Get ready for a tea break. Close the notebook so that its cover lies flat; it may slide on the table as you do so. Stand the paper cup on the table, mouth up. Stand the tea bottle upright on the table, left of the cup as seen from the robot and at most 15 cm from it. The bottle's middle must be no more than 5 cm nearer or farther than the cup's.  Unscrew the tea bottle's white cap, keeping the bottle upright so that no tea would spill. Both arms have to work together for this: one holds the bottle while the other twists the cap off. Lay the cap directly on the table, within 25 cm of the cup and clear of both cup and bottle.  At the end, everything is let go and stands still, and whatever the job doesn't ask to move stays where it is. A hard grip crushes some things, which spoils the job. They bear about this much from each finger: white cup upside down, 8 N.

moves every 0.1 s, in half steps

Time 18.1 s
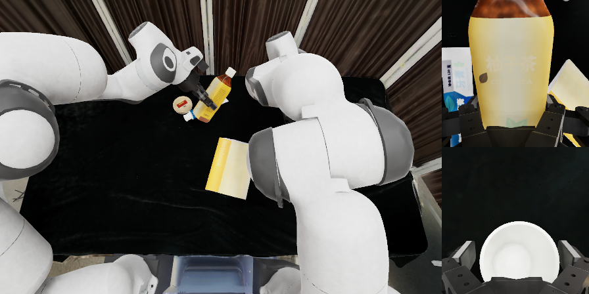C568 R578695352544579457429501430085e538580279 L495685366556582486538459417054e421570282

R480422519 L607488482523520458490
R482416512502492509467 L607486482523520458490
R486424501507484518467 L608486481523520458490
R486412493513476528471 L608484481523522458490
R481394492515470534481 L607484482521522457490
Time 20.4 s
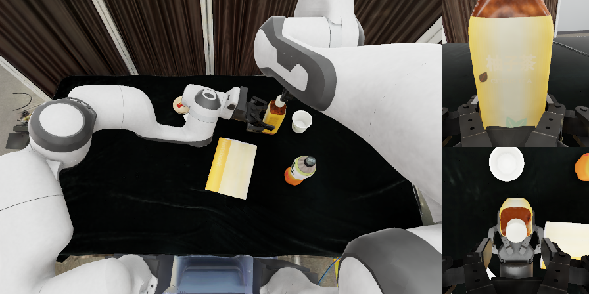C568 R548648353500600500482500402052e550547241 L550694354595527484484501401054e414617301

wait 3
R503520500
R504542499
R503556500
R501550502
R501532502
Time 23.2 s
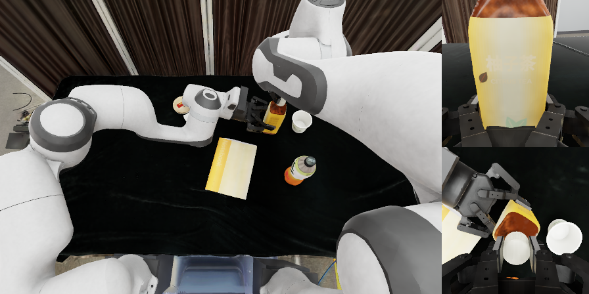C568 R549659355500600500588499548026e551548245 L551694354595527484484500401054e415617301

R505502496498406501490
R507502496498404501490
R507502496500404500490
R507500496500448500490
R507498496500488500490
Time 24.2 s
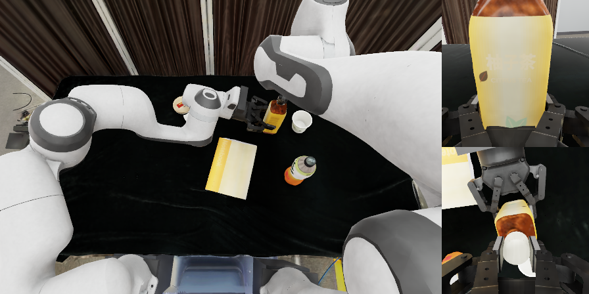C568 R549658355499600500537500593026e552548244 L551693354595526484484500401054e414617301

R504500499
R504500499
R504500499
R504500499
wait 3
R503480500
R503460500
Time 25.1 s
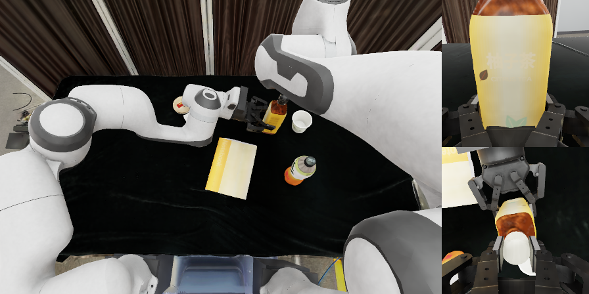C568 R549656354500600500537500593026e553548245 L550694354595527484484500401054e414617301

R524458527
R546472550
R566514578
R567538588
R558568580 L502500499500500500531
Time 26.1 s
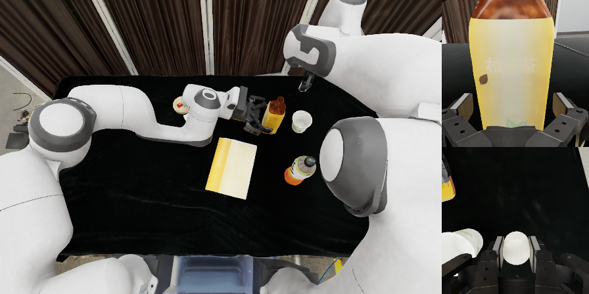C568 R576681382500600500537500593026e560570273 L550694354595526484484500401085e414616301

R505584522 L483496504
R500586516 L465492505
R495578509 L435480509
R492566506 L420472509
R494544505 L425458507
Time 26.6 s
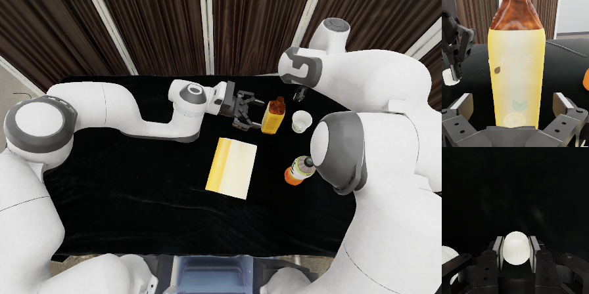C568 R577701384500600500537500593026e562581281 L537689357595526485484501401085e406611298

R495534504 L440448503
R495526507 L464446501
R494522505 L473450502
R494512505500502500526 L486476499
R495504504500502500526 L493496498
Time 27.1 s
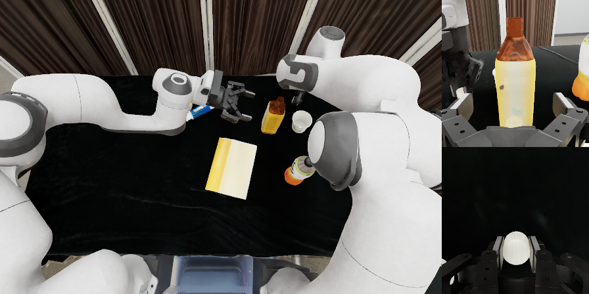C568 R578707384500600500538500593030e563584283 L529678358595526484484501401085e400602294

R495498504500500500526 L500506497
R494500502500500500518
R494484502500500500509
R494470502
R494434499
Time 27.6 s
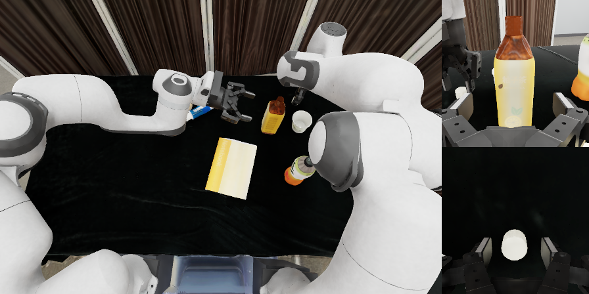C568 R577702385500600500537500593052e562582281 L530678358595526484484500401085e400603294

R496410498
R495404497
R495412497
R496458498
R496490498
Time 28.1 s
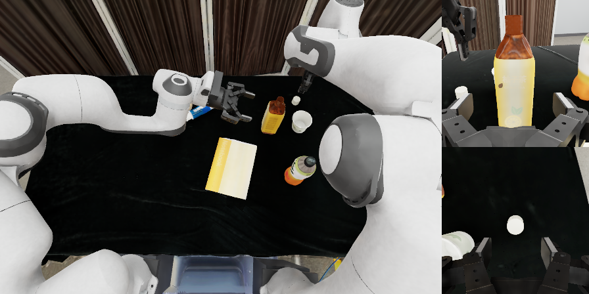C568 R577683384500600499538500593052e562573275 L530678358595526484484500401085e400603294

R497510500
R496506501
R496498501
R496498501
hold
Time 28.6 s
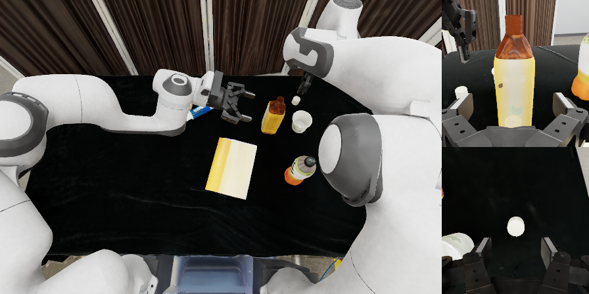C568 R577684385500600500538500593052e562573276 L530679358595526484484500401085e400603294

hold
hold
hold
hold
hold
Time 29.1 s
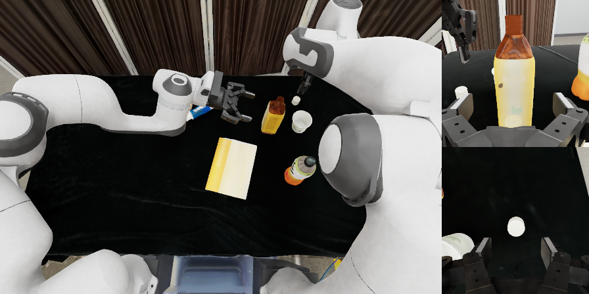C568 R577684385500600500538500593052e562573276 L530679358595526484484500401085e400603294

hold
hold
hold
hold
hold
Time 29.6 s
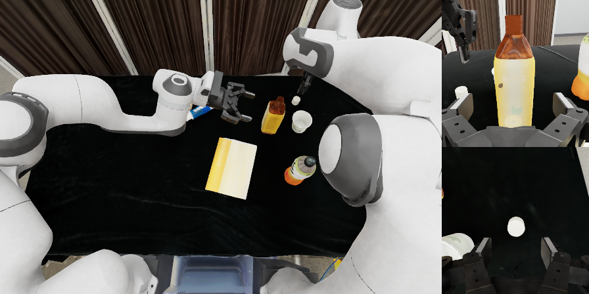C568 R577684385500600500538500593052e562573276 L530679358595526484484500401085e400603294

done
